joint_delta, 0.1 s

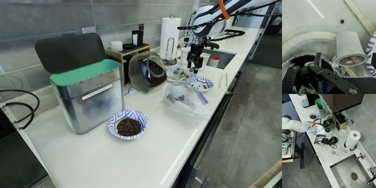R joints -27 30 21 -100 -13 127 -72, 649 -94 59, -2 1 -100, -94 33 3, 88. Camera 78 559 412, 74 -38 -55, -45 -89 0

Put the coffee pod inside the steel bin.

R498492500484500514498501
